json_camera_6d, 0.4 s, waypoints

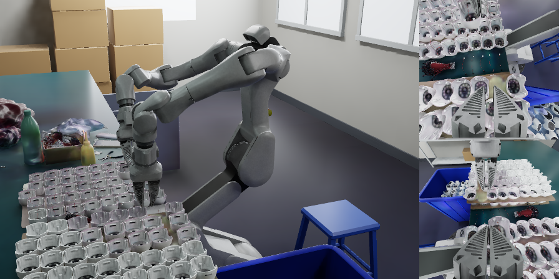R -282 109 1718, 16 96 -24, -96 9 -25, 3. L -211 211 1537, -5 83 55, 98 -7 20, 23. Base. Camera 847, 0 -94 -34
{"right": {"position": [-0.282, 0.109, 1.718], "rotation": [0.221, -0.270, -0.937, -0.963, 0.094, -0.254], "gripper": 0.003}, "left": {"position": [-0.211, 0.211, 1.537], "rotation": [-0.209, -0.550, 0.808, 0.976, -0.073, 0.203], "gripper": 0.023}, "base": [0.000, 0.000, 0.000]}

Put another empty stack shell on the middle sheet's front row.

{"right": {"position": [-0.282, 0.109, 1.718], "rotation": [0.220, -0.270, -0.937, -0.963, 0.094, -0.253], "gripper": 0.000}, "left": {"position": [-0.211, 0.248, 1.550], "rotation": [-0.207, -0.547, 0.811, 0.977, -0.073, 0.200], "gripper": 0.024}, "base": [0.000, 0.000, 0.000]}
